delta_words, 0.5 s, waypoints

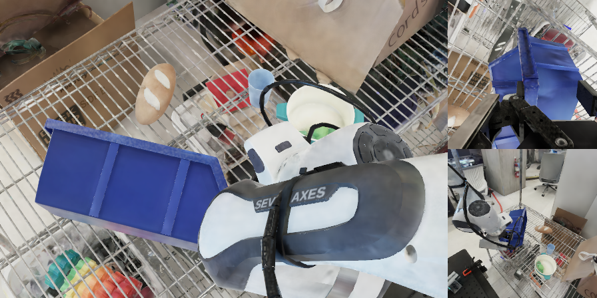R 26 727 270, -35 92 16, -24 8 -97, 62. Camera 855, 0 88 47, 100 0 0

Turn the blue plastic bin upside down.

R left 4 down 3 near 2 tipaway 0 open 1
